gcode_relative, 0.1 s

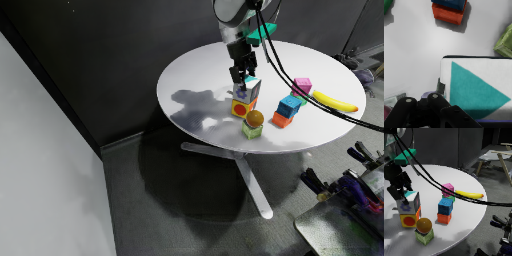R 606 125 141, -35 -18 -92, -44 90 0, 73. Camera 142 540 540, 66 -24 -71, -42 -90 -9

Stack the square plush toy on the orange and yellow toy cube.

G91 G1 X0.3 Y0.2 Z0.8 A0.0 B0.0 C0.0 S38.0
